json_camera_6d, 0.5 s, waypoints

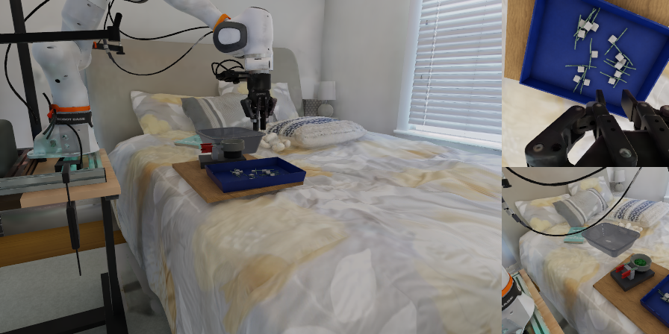R 28 -129 1047, 1 97 25, 76 -17 63, 28. Camera 344, 0 -97 -25
{"arm": {"position": [0.028, -0.129, 1.047], "rotation": [-0.650, -0.179, 0.739, 0.760, -0.171, 0.627], "gripper": 0.028}}

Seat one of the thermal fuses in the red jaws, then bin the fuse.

{"arm": {"position": [-0.011, -0.026, 1.086], "rotation": [-0.616, -0.162, 0.771, 0.787, -0.177, 0.592], "gripper": 0.028}}
